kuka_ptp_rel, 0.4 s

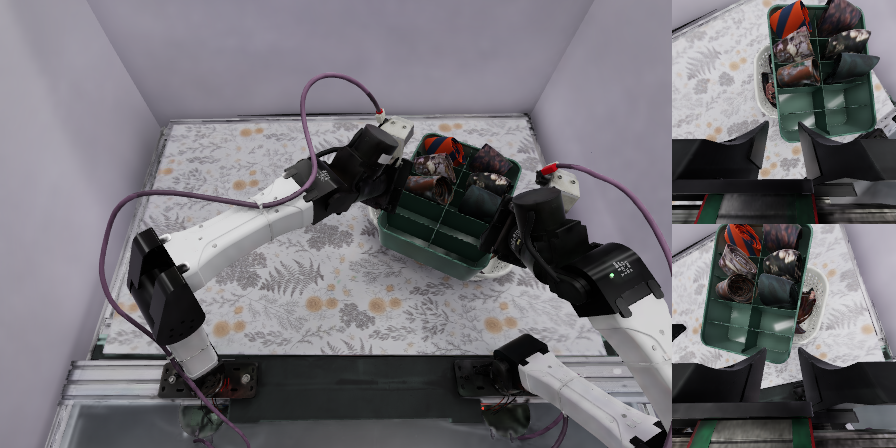R joints 26 45 59 -60 24 37, 203 -262 243, 75 -10 -65, -28 -94 -18, 48. L joints -52 100 94 -33 -10 -16, 314 -64 241, 61 -49 -62, -56 -82 10, 47. Camera -127 22 852, 52 2 -86, 0 -100 -2

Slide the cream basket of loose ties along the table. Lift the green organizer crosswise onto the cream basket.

R: PTP_REL {A1 0.00, A2 0.00, A3 0.00, A4 -0.02, A5 0.00, A6 -0.10}
R: GRIP(48.4)
L: PTP_REL {A1 0.00, A2 0.01, A3 0.06, A4 -0.05, A5 0.00, A6 -0.01}
L: GRIP(48.4)
